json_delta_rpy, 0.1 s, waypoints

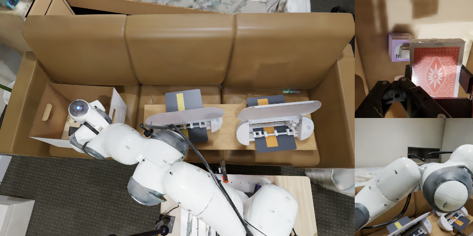R 414 723 236, 9 33 -94, 7 94 34, 66. Camera 155 203 1242, 26 4 -96, 0 -100 -4

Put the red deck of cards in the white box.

{"arm": {"position": {"x": 11.0, "y": 8.1, "z": -2.5}, "rotation": {"roll": 1.0, "pitch": -1.6, "yaw": -0.2}, "grip": 0.30}}
